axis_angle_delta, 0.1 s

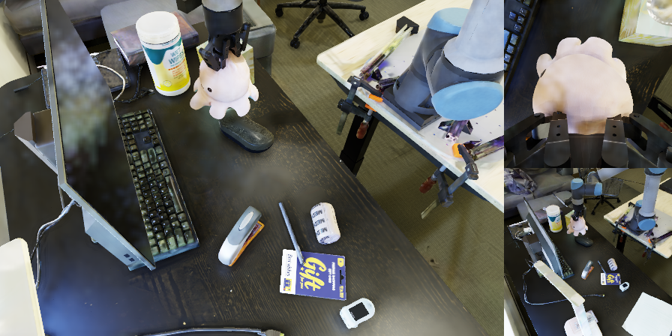R 460 -216 223, 0 0 -100, -95 -31 0, 32. Camera 737 329 718, -29 -48 -82, -84 54 -2

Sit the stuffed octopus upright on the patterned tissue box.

position: -5.1 -11.4 3.2; rotation: 0.02 0.02 -1.00 21.3; gripper: 0.0
